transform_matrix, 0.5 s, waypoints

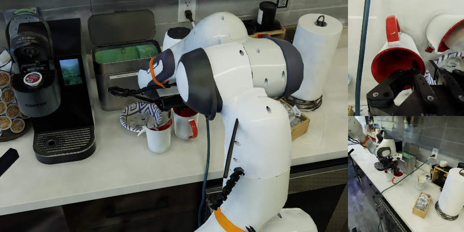R 614 59 97, 17 2 -98, -7 100 1, 27. Camera -376 210 974, 74 -11 -66, -15 -99 0
matrix: -0.983 -0.065 0.173 0.614 -0.062 0.998 0.022 0.059 -0.174 0.011 -0.985 0.097; gripper: 0.027

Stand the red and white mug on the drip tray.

matrix: -0.980 -0.070 0.186 0.612 -0.068 0.998 0.015 0.054 -0.186 0.002 -0.982 0.127; gripper: 0.028
